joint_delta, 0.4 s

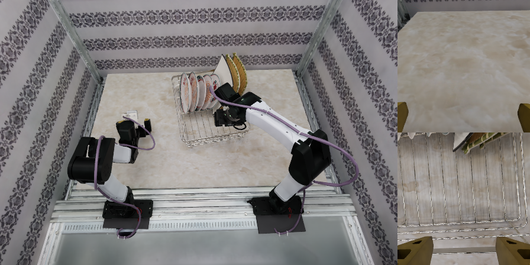R joints 35 91 80 -56 9 29, 314 -109 173, 40 9 -91, 10 -99 -6, 50. L joints -2 92 21 48 -11 -1, 384 308 80, 92 13 -38, 11 -99 -6, 93. Camera -196 -2 939, 51 1 -86, -2 -100 -2

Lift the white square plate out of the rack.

R389526654519503467471
